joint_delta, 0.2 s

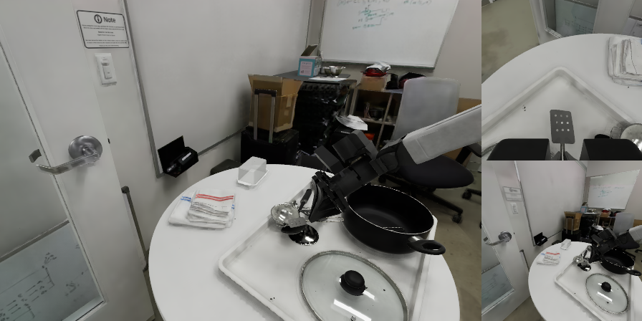R joints 2 138 95 -6 -38 -33, 549 104 159, 49 64 -59, 77 -64 -4, 4. Camera 346 590 579, 62 -64 -46, -71 -70 1

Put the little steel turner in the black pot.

R452414436555491487496
